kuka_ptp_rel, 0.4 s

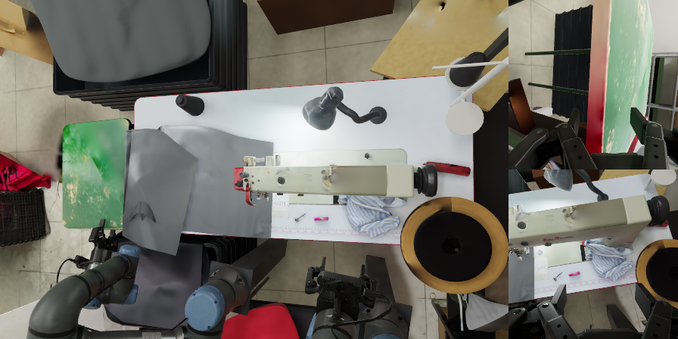R joints 88 -140 123 -98 -87 -2, 255 -125 365, 44 2 -90, 0 -100 -2, 80. L joints 175 -41 121 -205 -142 -42, 127 812 -11, 82 28 -50, 48 15 87, 62. Camera 464 -140 1218, -3 29 -96, 13 -95 -29

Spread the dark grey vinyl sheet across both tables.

R: PTP_REL {A1 24.55, A2 12.10, A3 5.29, A4 -12.74, A5 -8.56, A6 20.73}
R: GRIP(63.8)
L: PTP_REL {A1 6.49, A2 -3.45, A3 3.53, A4 8.47, A5 -4.36, A6 10.16}
